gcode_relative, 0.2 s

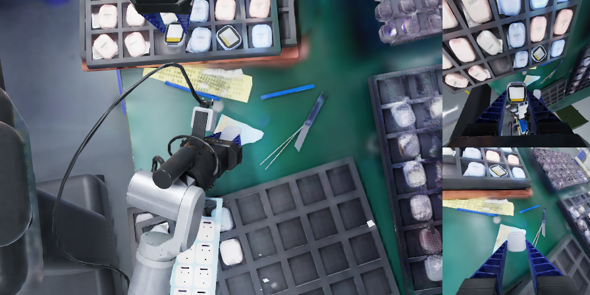R 419 93 108, 47 53 -71, 88 -38 29, 41. L 350 312 198, 17 -24 -96, 92 -30 24, 44. Camera 354 -167 1232, 4 21 -98, 98 -19 0

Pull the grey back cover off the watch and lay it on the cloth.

T1 G91 G1 X0.2 Y4.1 Z-13.3 A-0.7 B4.5 C-0.2 S36.2
T2 G91 G1 X-11.6 Y14.9 Z-6.8 A2.6 B2.7 C3.1 S0.0
